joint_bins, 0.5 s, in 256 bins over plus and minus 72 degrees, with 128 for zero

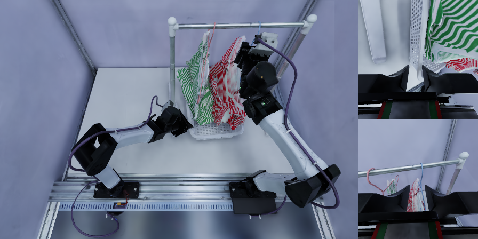R joints 26 71 75 11 37 -8, 384 -233 491, 95 -20 23, -20 -98 -3, 45. L joints -46 93 49 3 -3 -67, 281 -18 100, 56 -50 -66, 14 -72 68, 39. Camera -175 3 951, 51 2 -86, 0 -100 -2

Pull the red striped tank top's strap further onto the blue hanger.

144 119 130 122 143 122 189 128 114 125 117 128 128 134
